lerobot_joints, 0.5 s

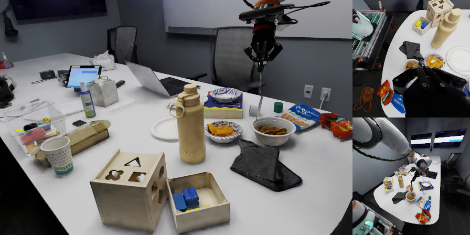R joints -25 30 -7 -100 22 98 37, 490 -197 265, -25 53 -81, 96 23 -14, 4. Camera 99 554 491, 68 -60 -43, -69 -72 -9
{"j1.pos": -24.9, "j2.pos": 29.6, "j3.pos": -6.9, "j4.pos": -100.0, "j5.pos": 21.8, "j6.pos": 98.3, "j7.pos": 37.1, "grip.pos": 5}

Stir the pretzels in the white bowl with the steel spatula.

{"j1.pos": -29.7, "j2.pos": 13.6, "j3.pos": -6.7, "j4.pos": -122.0, "j5.pos": 30.0, "j6.pos": 109.8, "j7.pos": 9.4, "grip.pos": 0}
